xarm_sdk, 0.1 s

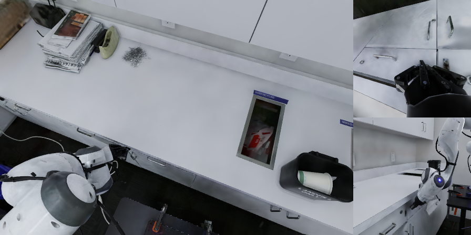R 417 372 -120, 60 -34 -72, 27 94 -22, 0. Camera 220 33 867, 41 15 -90, 33 -95 -1
arm.set_servo_cartesian([417.5, 372.1, -120.4, -163.2, 40.8, 175.0])
arm.set_gripper_position(0)

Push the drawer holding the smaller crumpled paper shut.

arm.set_servo_cartesian([402.4, 377.2, -121.5, -161.7, 38.1, 177.3])
arm.set_gripper_position(1)
